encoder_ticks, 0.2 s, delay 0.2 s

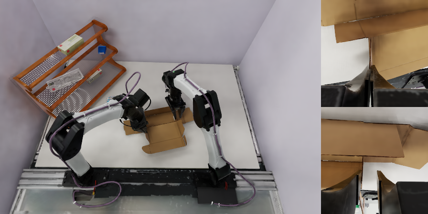R joints 27 134 112 -80 -1 7, 326 -133 43, -19 -7 -98, 32 -95 1, 24. L joints -41 95 67 -45 8 -58, 217 36 86, 12 -31 -94, 24 -91 33, 2. Camera -184 1 969, 52 -4 -85, 0 -100 5
2351,3572,3327,1132,2034,2132,24,1576,3134,2813,1537,2140,1389,2

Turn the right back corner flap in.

2360,3374,3140,1296,2057,2183,24,1576,3134,2813,1537,2140,1389,0
